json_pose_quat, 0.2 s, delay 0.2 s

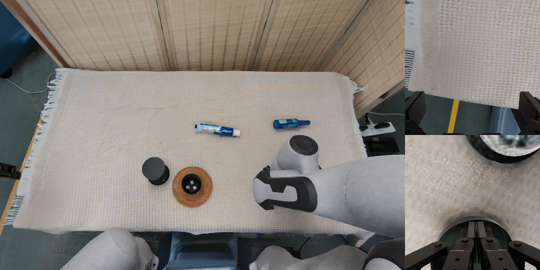R 274 -247 32, -17 -3 -98, -79 -59 16, 1. L 215 571 284, 0 0 -100, 20 -98 0, 85. Camera 133 3 876, 37 3 -93, 6 -100 -1
{"right": {"position": [0.274, -0.247, 0.032], "rotation": [0.053, 0.889, -0.449, -0.071], "gripper": 0.001}, "left": {"position": [0.215, 0.571, 0.284], "rotation": [0.002, -0.995, -0.100, -0.001], "gripper": 0.085}}

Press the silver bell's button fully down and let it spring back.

{"right": {"position": [0.288, -0.289, 0.084], "rotation": [0.029, 0.918, -0.393, -0.047], "gripper": 0.000}}
